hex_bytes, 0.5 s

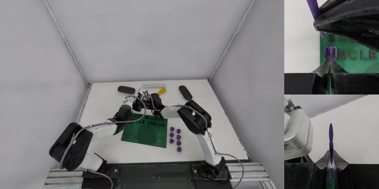R -104 698 490, -97 3 25, 25 23 94, 6. L -111 768 442, 13 64 76, 99 0 -16, 1. Camera 825, -2 76 65, 100 3 0

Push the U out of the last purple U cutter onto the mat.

8038007F7800800800FFF7FF804801800800800FFF
